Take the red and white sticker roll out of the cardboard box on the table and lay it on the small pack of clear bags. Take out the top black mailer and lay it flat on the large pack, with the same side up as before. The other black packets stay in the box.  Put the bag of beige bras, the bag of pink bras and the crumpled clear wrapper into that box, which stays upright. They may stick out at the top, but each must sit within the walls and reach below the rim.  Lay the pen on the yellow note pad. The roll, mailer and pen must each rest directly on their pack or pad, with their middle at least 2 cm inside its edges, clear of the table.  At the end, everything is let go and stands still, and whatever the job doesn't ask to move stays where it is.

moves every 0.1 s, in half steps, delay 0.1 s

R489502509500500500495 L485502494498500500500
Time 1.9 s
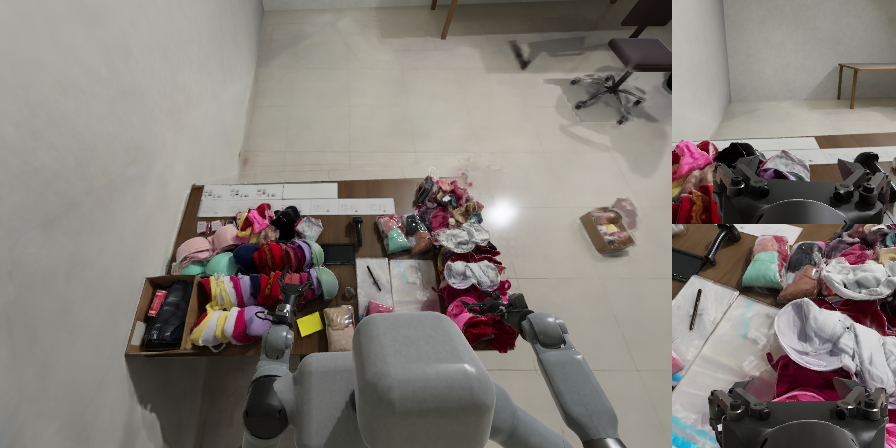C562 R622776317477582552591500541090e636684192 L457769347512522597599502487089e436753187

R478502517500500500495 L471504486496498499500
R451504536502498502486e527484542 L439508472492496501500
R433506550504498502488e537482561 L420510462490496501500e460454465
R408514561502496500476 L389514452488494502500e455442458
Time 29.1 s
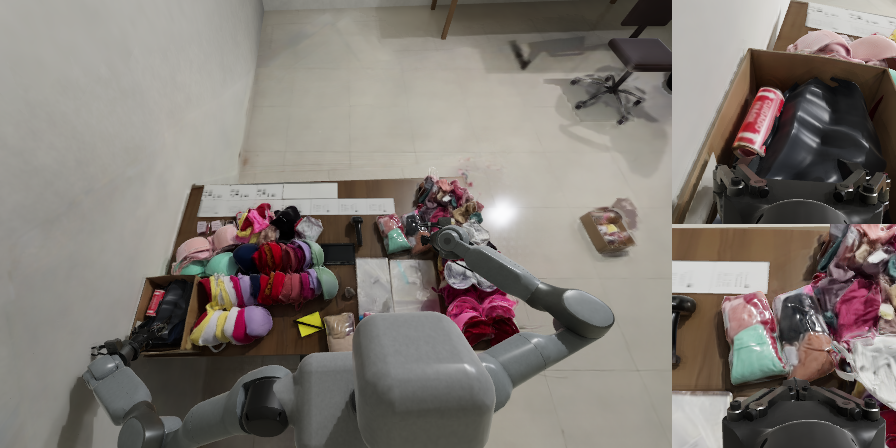C562 R588778377499590544600500503000e644684278 L312809308502567574599487509089e381721217

L517508496502510500500
L517504494500510500500
L513502494500508502500
L509504495501506508500
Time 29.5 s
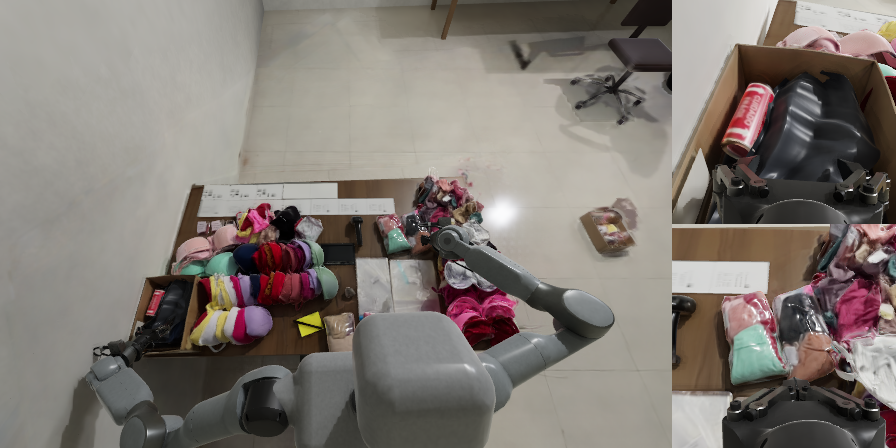C562 R588778377499590544600500503000e644684278 L315809307507567574599487503089e381722216

L504508497500506512500
L506512497500506512500
L504510497500506512500
L505510495500504512500
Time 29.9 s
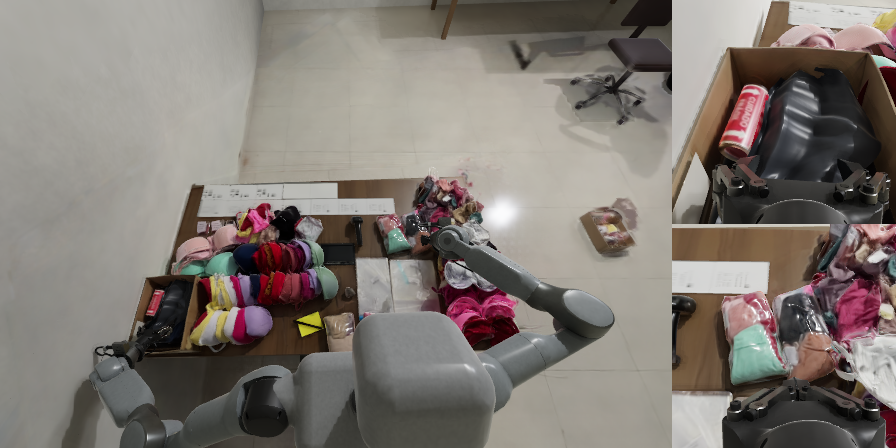C562 R588778377499590544600500503000e644684278 L315811307504566575600496499089e382722214

L502508496500504512500
L504506497501502506500
L502504498
L502502498
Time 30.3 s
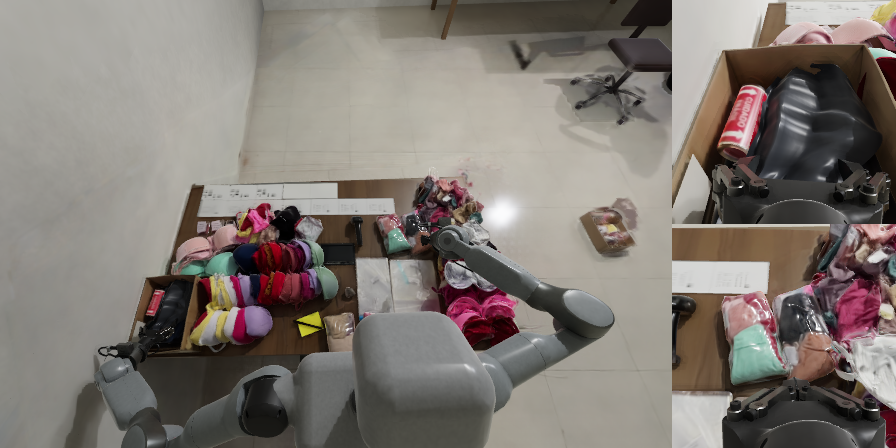C562 R588778377499590544600500503000e644684278 L316812307501566575600501498089e383722212

L500502498
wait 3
L500502498498500500474
L500500498498500500474
L500500498500500500480
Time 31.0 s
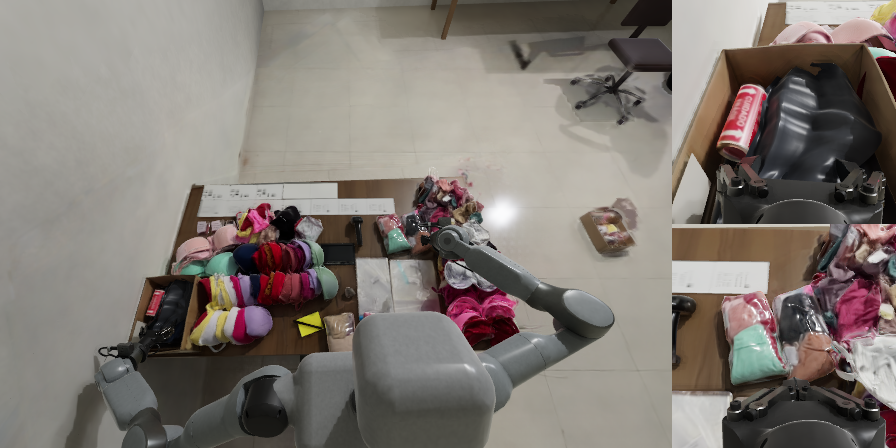C562 R588778377499590544600500503000e644684278 L316812307501566575600500498080e383723212

L500502498500500500483
L500502500500500500483
L500500500500500500483
L500486500
L500472498
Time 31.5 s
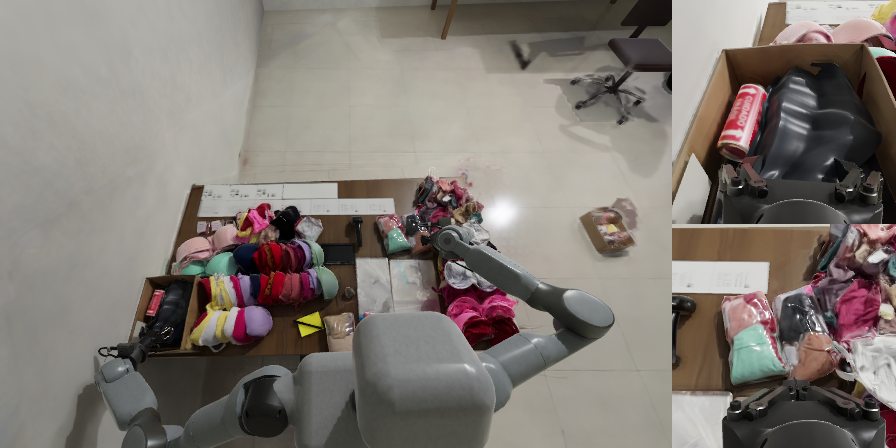C562 R588778377499590544600500503000e644684278 L316811306501566575600500498080e383721210

L502440502
L501416506
L502400512
L504400515
